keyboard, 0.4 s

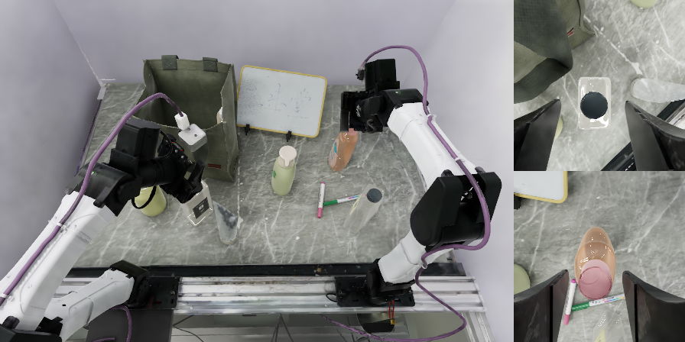R 295 660 546, 0 81 59, 100 0 0, 58. L -137 631 356, 51 67 53, 72 0 -70, 70. Camera 852, 3 86 51, 100 -4 0

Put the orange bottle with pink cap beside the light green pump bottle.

R> r1 x5 L> a1 f1
